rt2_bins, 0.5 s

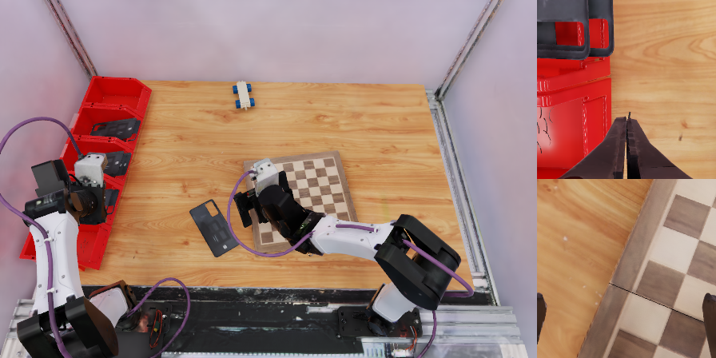R 287 1 92, 75 47 -48, 52 -85 -2, 91. L 222 376 133, 55 -3 -84, -6 -100 0, 1. Camera -157 -26 992, 49 0 -87, 2 -100 1

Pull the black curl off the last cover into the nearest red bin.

0 144 100 133 129 129 127 0 111 165 128 126 131 170 255
